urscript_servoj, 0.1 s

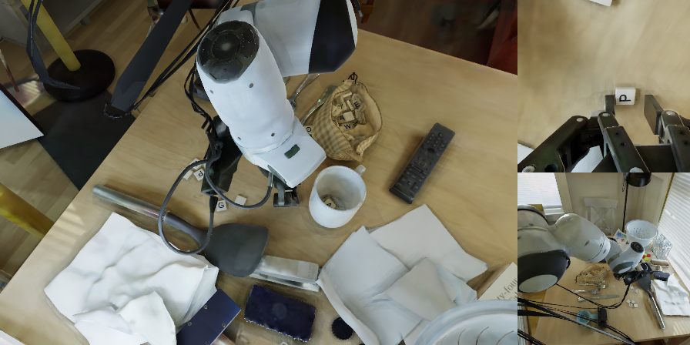R joints -17 53 20 -92 0 143 -88, 686 63 15, 2 29 -96, -100 8 1, 35. Camera 961 -1 596, -47 0 -88, 0 100 0
servoj([-0.2910, 0.9248, 0.3540, -1.6038, -0.0053, 2.5022, -1.5368])
rq_move(155)

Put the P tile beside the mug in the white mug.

servoj([-0.2664, 0.9305, 0.3276, -1.5846, -0.0188, 2.4943, -1.5195])
rq_move(156)
